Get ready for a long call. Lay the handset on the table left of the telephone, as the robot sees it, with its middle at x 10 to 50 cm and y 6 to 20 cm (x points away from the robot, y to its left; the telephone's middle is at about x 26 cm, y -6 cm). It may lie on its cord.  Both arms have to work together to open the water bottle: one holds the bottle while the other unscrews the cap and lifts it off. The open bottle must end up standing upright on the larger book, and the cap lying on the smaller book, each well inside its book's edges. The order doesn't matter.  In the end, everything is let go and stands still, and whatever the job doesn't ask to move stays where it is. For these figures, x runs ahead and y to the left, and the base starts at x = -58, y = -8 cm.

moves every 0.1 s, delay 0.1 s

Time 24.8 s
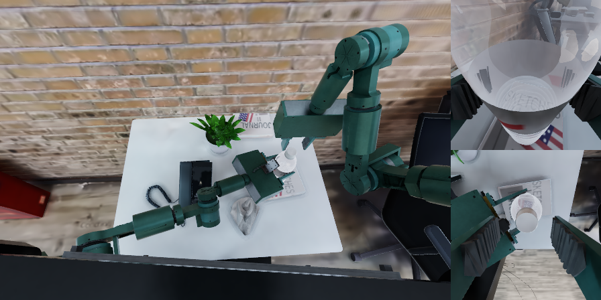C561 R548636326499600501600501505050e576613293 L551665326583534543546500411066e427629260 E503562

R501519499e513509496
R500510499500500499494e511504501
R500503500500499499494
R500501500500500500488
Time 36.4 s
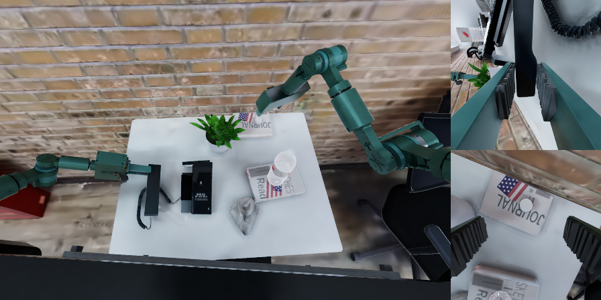C561 R541663383485594530590501543080e591608305 L425690330585551510449586496022e339617266 E503562

L482512501496496507490
L490510501498497504490
L496509500
L499509500
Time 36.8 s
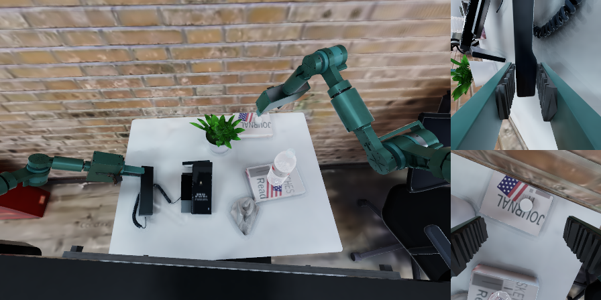C561 R541663383485594530590501543080e591608305 L419695330581558511443582491022e336615266 E503562

L501508500
L501505499
hold
hold
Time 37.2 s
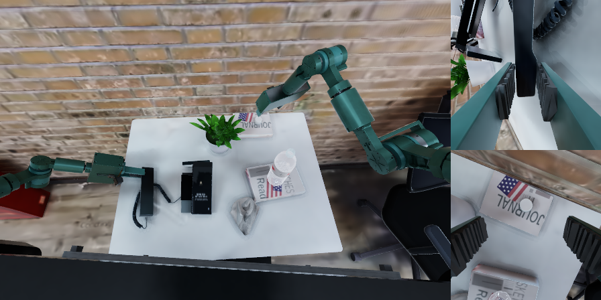C561 R541663383485594530590501543080e591608305 L420696330581557511444582489022e337616266 E503562

hold
L500501500500500500514
L500501500500500500505
hold
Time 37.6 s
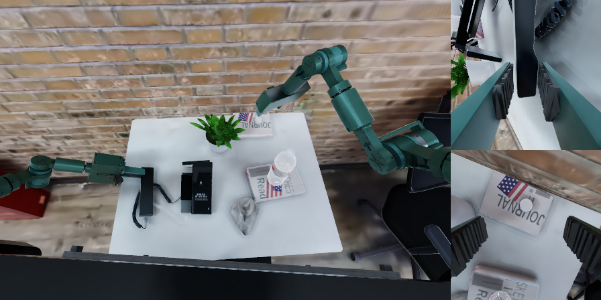C561 R541663383485594530590501543080e591608305 L419696330581557511444582490030e337616266 E503562

hold
hold
hold
hold
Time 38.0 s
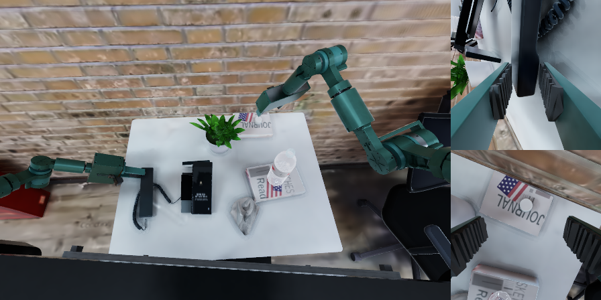C561 R541663383485594530590501543080e591608305 L419696330581557511444582490028e337616266 E503562

L500501500500500500504
L500502500
L496501499
L492501498
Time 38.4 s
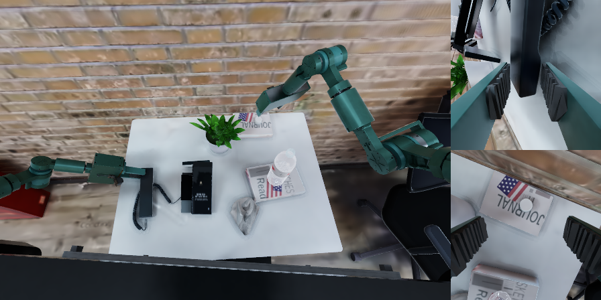C561 R541663383485594530590501543080e591608305 L419697330581557511444582490031e337616266 E503562

L489501498
L489500499
L489496499500500500505
L489492498500500500505
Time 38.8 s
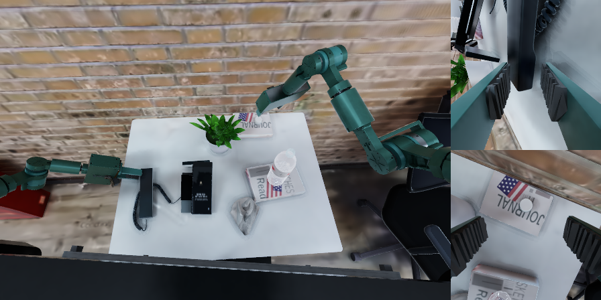C561 R541663383485594530590501543080e591608305 L415696329581557511444582490034e334614264 E503562

L485480497500500500519
L482470497500500500518
L479466498500500501528
L478465497500500501519
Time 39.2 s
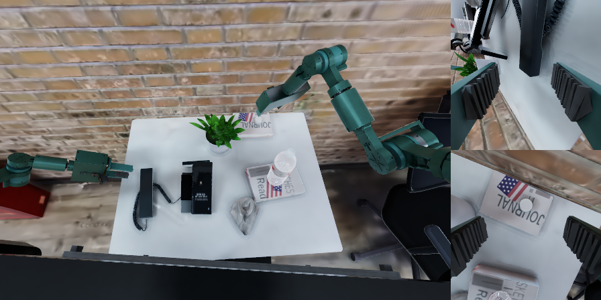C561 R541663383485594530590501543080e591608305 L409686328582557511444582490058e328608262 E503562

L483474498500500500518
L488484498500500500508
L494493499
L498499500
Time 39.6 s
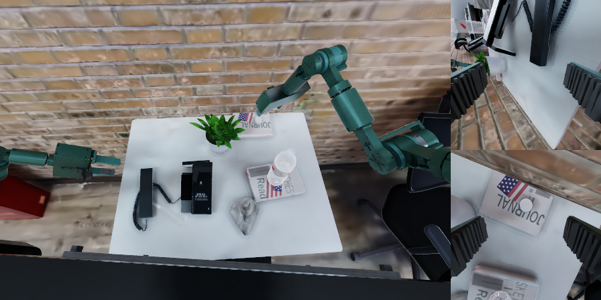C561 R541663383485594530590501543080e591608305 L403676327582557511444582490080e321600260 E503562

hold
hold
hold
hold
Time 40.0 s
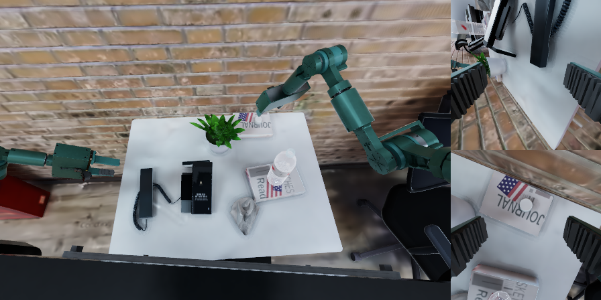C561 R541663383485594530590501543080e591608305 L403675327582557511444582490080e321600260 E503562

hold
hold
hold
hold
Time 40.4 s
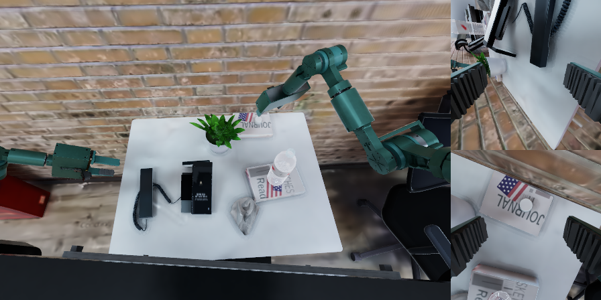C561 R541663383485594530590501543080e591608305 L403676327582557511444582490080e321600260 E503562

hold
hold
hold
hold
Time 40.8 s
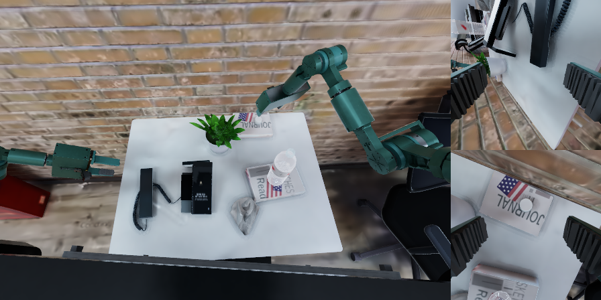C561 R541663383485594530590501543080e591608305 L403676327582557511444582490080e321600260 E503562

done
